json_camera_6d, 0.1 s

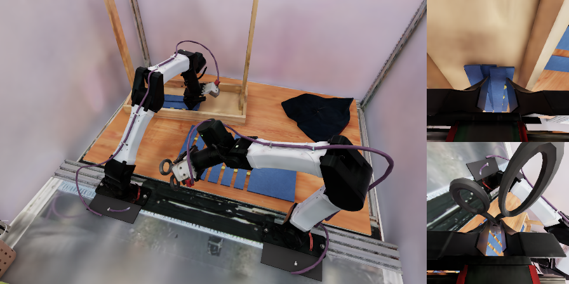R -113 77 781, -87 35 35, -42 -89 -18, 26. L -97 -174 1154, 22 64 74, -14 77 -62, 45. Camera 810, 0 -64 -77
{"right": {"position": [-0.113, 0.077, 0.781], "rotation": [-0.249, 0.306, -0.919, -0.425, -0.887, -0.180], "gripper": 0.026}, "left": {"position": [-0.097, -0.174, 1.154], "rotation": [0.965, -0.036, -0.258, -0.138, 0.770, -0.623], "gripper": 0.045}}

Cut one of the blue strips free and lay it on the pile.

{"right": {"position": [-0.113, 0.077, 0.781], "rotation": [-0.249, 0.304, -0.920, -0.426, -0.887, -0.178], "gripper": 0.000}, "left": {"position": [-0.096, -0.181, 1.143], "rotation": [0.965, -0.034, -0.259, -0.139, 0.772, -0.620], "gripper": 0.044}}
